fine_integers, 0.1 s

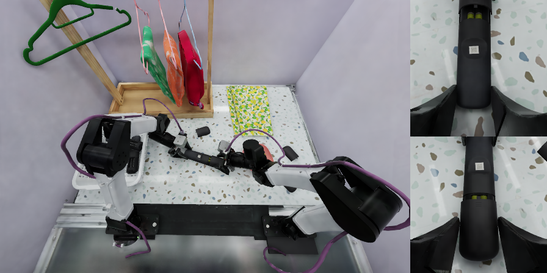R 258 -30 38, 27 86 -44, 96 -29 1, 50. L 303 110 21, -27 -86 -44, -96 29 2, 46. Camera 29 26 703, 47 0 -88, 1 -100 0
25839,-3049,3787,-17977,-13432,-11313,5020,30282,10980,2060,12711,-16964,7715,4643

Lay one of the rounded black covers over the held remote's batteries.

26030,-3088,3624,-18020,-13466,-11280,872,30273,10988,2064,12696,-16990,7732,0
